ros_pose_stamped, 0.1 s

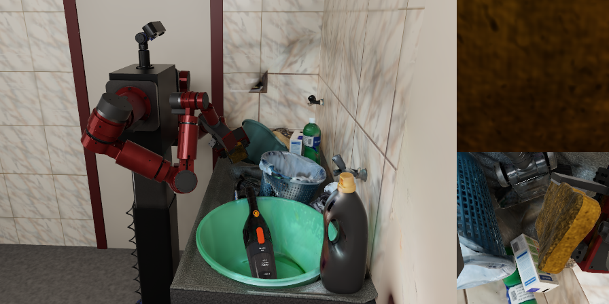R 338 -132 316, 20 62 -76, -67 65 35, 61. L 377 -7 228, 38 -88 -28, -87 -24 -43, 63. Camera 490 -1494 791, -10 93 -34, 99 10 0
right_pose: {position: {x: 0.3384, y: -0.1325, z: 0.3162}, orientation: {x: -0.315, y: 0.884, z: 0.273, w: 0.211}}
right_gripper: {position: 0.0605}
left_pose: {position: {x: 0.3770, y: -0.0068, z: 0.2278}, orientation: {x: 0.548, y: -0.582, z: 0.565, w: 0.206}}
left_gripper: {position: 0.0626}

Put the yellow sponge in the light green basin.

right_pose: {position: {x: 0.3421, y: -0.1101, z: 0.3226}, orientation: {x: -0.201, y: 0.921, z: 0.279, w: 0.184}}
right_gripper: {position: 0.0587}
left_pose: {position: {x: 0.3771, y: -0.0075, z: 0.2267}, orientation: {x: 0.545, y: -0.586, z: 0.565, w: 0.201}}
left_gripper: {position: 0.0223}
